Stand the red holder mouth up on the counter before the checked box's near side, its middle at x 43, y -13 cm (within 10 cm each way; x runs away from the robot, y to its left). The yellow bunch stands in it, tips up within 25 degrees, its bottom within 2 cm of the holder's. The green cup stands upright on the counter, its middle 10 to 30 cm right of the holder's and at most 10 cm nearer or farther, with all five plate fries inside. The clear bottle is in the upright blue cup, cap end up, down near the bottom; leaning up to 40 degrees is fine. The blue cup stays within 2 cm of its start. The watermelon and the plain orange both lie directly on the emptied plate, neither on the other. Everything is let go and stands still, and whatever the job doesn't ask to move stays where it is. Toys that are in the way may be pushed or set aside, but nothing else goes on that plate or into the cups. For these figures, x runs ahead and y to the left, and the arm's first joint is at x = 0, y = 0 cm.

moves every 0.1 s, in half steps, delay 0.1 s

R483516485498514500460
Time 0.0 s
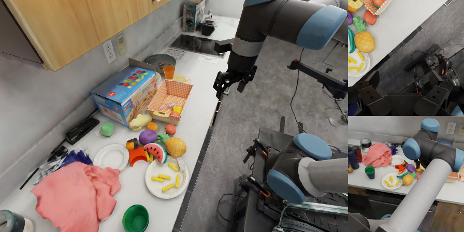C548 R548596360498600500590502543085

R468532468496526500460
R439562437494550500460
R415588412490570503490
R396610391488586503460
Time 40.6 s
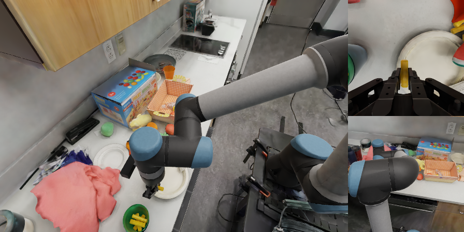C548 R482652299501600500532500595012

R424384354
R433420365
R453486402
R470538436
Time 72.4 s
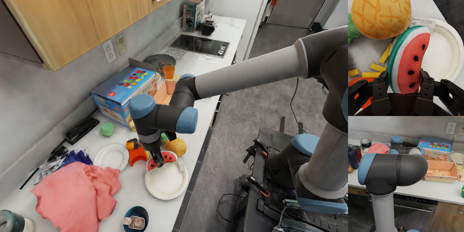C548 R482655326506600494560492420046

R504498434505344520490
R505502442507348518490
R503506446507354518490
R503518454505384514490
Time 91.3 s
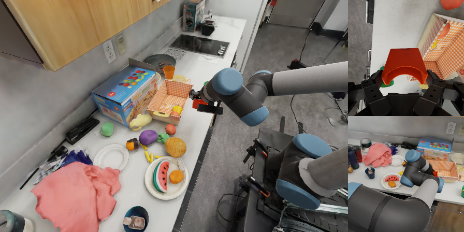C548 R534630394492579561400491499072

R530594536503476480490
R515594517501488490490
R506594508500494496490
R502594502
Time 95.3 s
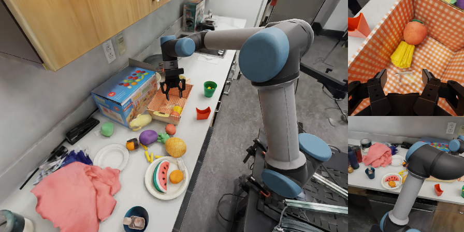C548 R500653419511591459403501476060

hold
hold
hold
hold
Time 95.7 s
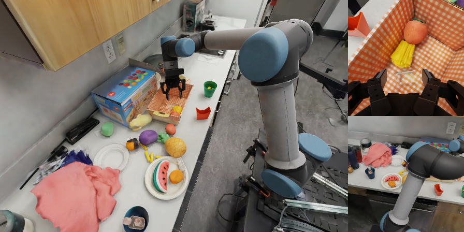C548 R501653419511591459403501476060

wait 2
R501516490
R505530482500502500500
R507546474
R508556468
R508552470
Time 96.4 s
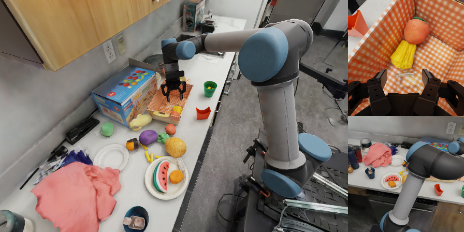C548 R502658418510590459403501477060

R506544472
R505532478
R503524482
R499514488
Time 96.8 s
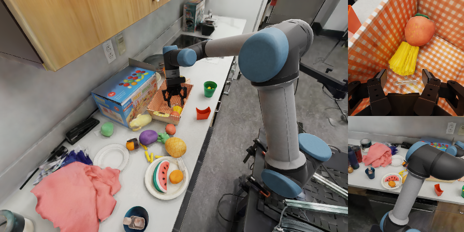C548 R503663415510590459403501477060

R497506490
R488500493
R478496495
R468496496
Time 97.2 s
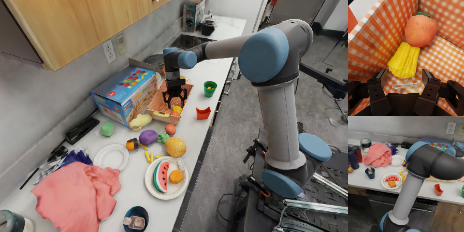C548 R503665414510591459403501477060

R460496496
R468496496
R476498497
R484498497
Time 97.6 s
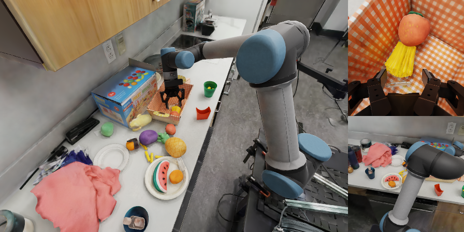C548 R499665414510591459403500477060

R490498497
R492498496
R494498498
R496498498
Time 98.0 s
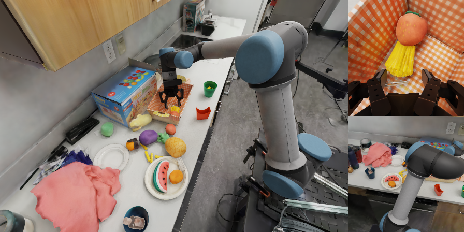C548 R498665414510591459403500477060

hold
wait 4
R508502504500510500500
R516502505500520500500
R520502505500526500500
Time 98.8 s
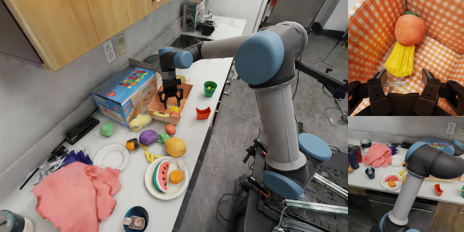C548 R498665413510591459402501479060

R522500505500528502500
R520498501500522502500
R516496495500516502500
R510496495500510500500
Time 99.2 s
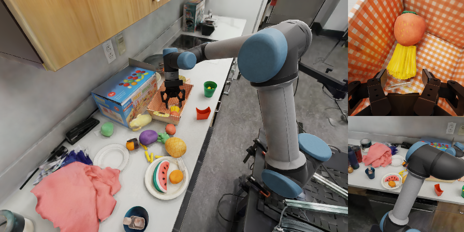C548 R500665413505590458401500489060

R508494496
R506494500500502500460
R504494502500502500460
R504494502502500502460
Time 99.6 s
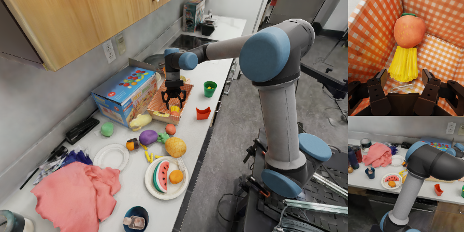C548 R500665413505590457400501491060

R504494502
R504496502502500502460
R502496502500500500460
R502498502500500500460
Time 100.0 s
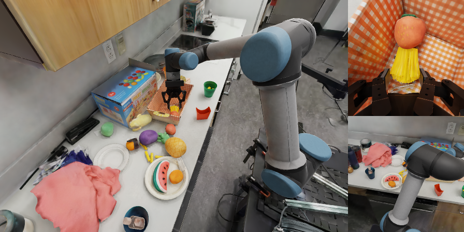C548 R501665413504591458400500491049

R502498502500500500460
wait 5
R499478510
R499454520
R499410522
R499372520
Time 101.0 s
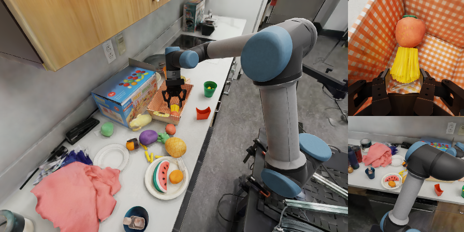C548 R501661414504590458400500491049

R513344509510500501490
R528328496520500501490
R557338481560496503490
R580352470596494505490
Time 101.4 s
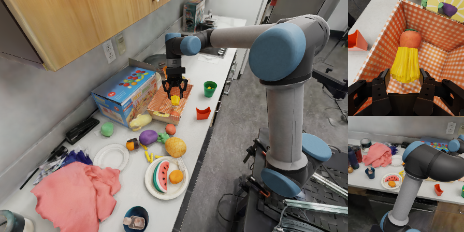C548 R503643415504593463400500490049

R604370458629492507490
R621382449649490508490
R631388445659490509490
R639390440663490511490
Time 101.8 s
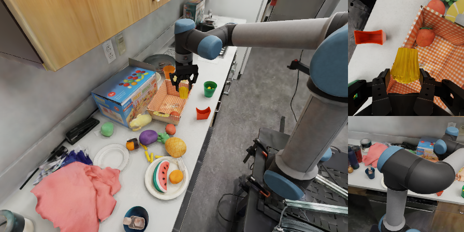C548 R515628411503599516401505487049

R633404441663490511490
R617424448653490512490
R598444453625492509490
R584494455593494507490
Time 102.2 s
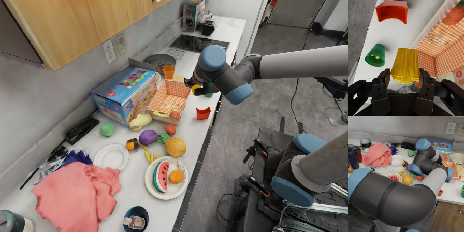C548 R529618406497571571401509486049

R576542458566496504490
R556590465540498504490
R537626476522500501490
R521636485510500501490
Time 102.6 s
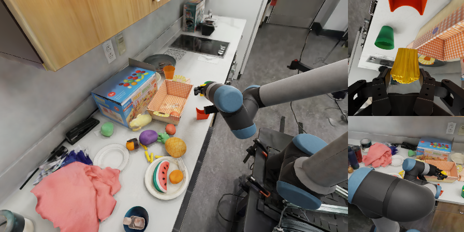C548 R537623402494549587401510488049

R511636489
R506604492
R502570494
R502542494
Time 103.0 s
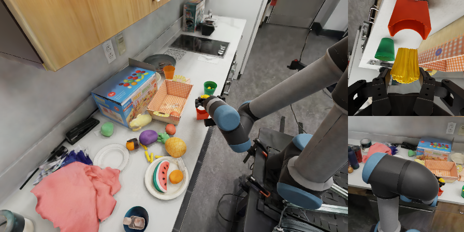C548 R538637401494547588401510488049

R500524496
R500514496
R498510496
R498506496
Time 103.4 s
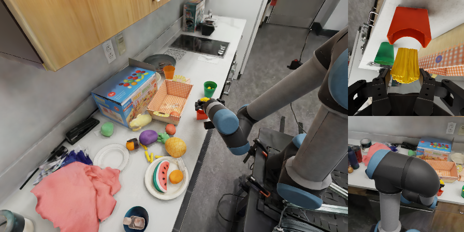C548 R538639401494547588401510488049

R498504498
hold
hold
hold
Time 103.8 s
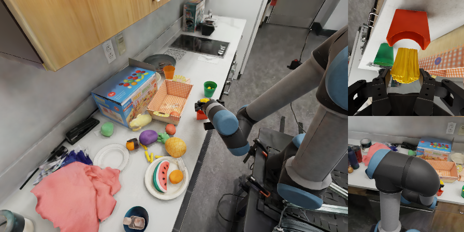C548 R538640401494548588401510488049

hold
R502514496
R504530492
R504544492
R504554494
R502550496
R502544498
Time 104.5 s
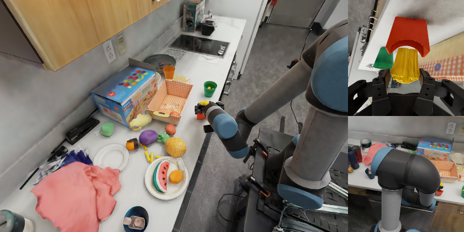C548 R538646400494548588401510488049

R502530500
R502518500
R502510500498500498514
R500504500498500498513
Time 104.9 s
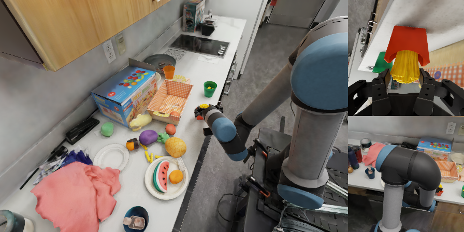C548 R538649400494548588401510488049

R500502500498500498513
R500500500500500500513
R500498502500500500513
hold
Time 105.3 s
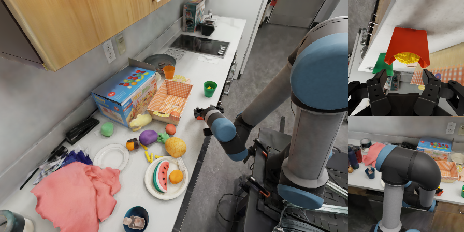C548 R539650399494548587401511488062

hold
hold
R501482480500500500524
R504464458500500500524
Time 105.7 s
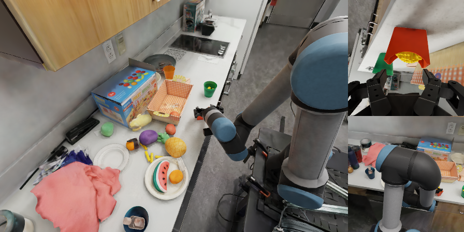C548 R539649400494548587401511488062

R505432438500500500524
R506406422500500500524
R506366424500500500515
R506332430
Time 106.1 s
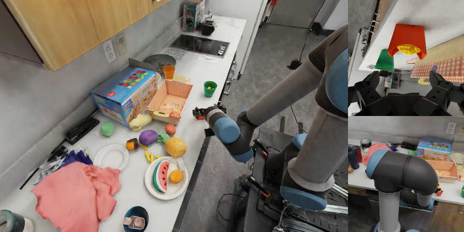C548 R539642394494549587401511488085

R507332442
R505340454
R504384468
R503424480
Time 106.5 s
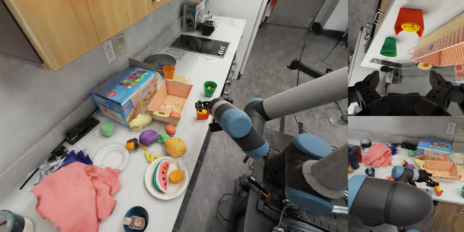C548 R539621386494549587401511488085

R501458488
R502478494
R500490496
R500496498
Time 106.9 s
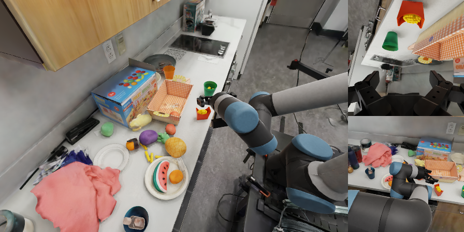C548 R540616385494549587401511488085

hold
hold
hold
hold
hold
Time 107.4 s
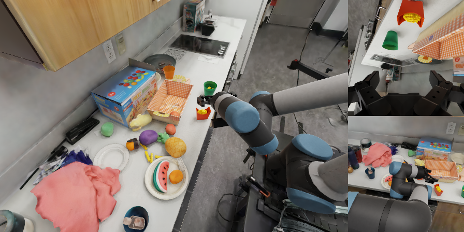C548 R540616384494548587401511488085

hold
hold
hold
hold
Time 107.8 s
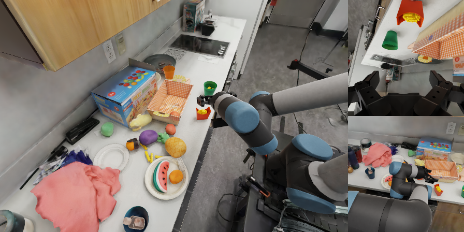C548 R539616384494548587401511488085

hold
hold
hold
hold
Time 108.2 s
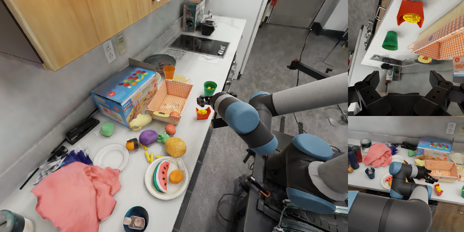C548 R540616384494548587401511487085

hold
hold
hold
hold
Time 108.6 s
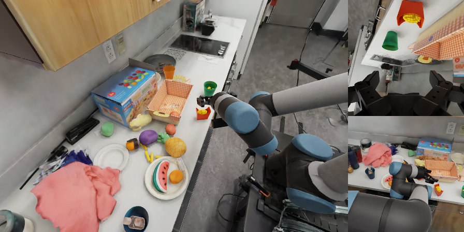C548 R540616384494548587401511487085

hold
hold
hold
hold
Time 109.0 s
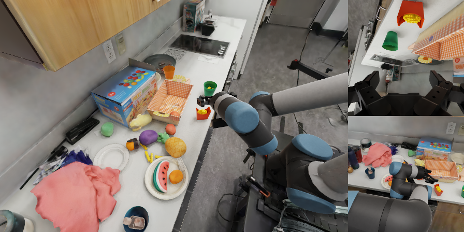C548 R540616384494549587401511488085

done
